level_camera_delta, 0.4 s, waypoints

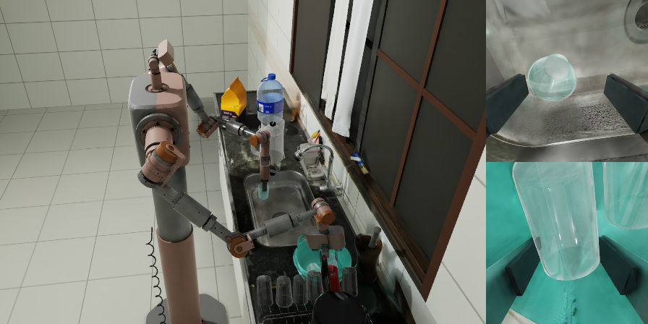R 344 1285 1197, 24 97 1, -95 23 22, 56. L 111 1350 1768, 1 100 -4, -2 -4 -100, 78. Camera 1445, 0 56 83, 100 0 0

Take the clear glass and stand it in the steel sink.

R488406533504500500494 L564419435451518489500
